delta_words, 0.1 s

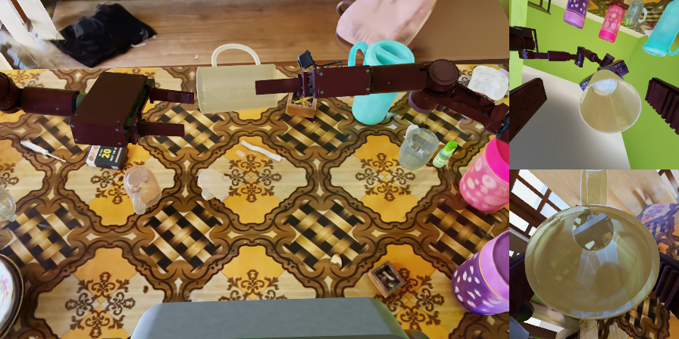R 16 533 458, -100 6 -4, 3 76 65, 73. L -124 565 428, 100 6 -6, 4 34 94, 91. Camera 898, 0 87 49, 100 0 0

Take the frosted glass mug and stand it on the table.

R right 0 close 11 L left 17 up 21 away 19 tipnear 9 ccw 4 tipright 6 open 1
